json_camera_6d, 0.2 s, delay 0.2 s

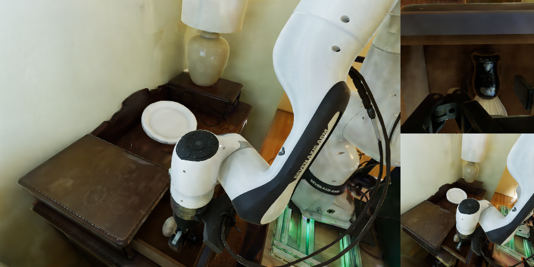R -39 278 538, -11 76 64, -43 55 -72, 58. Camera 604, 9 -76 -64
{"arm": {"position": [-0.039, 0.278, 0.538], "rotation": [0.895, 0.355, -0.271, -0.434, 0.547, -0.716], "gripper": 0.058}}

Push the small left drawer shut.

{"arm": {"position": [0.021, 0.239, 0.476], "rotation": [0.874, 0.447, -0.189, -0.434, 0.545, -0.717], "gripper": 0.018}}
